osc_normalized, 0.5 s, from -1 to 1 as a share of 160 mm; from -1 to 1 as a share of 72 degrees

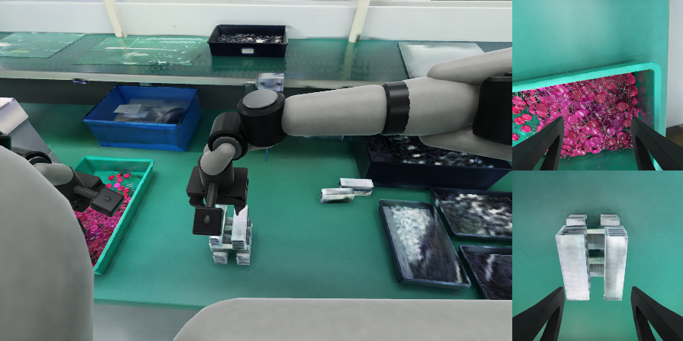R 366 132 193, 0 0 -100, 5 100 0, 55. L 371 427 147, -1 1 -100, -97 25 1, 56. Base. Camera 65 61 614, 70 1 -72, 1 -100 0

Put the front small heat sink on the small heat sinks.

done
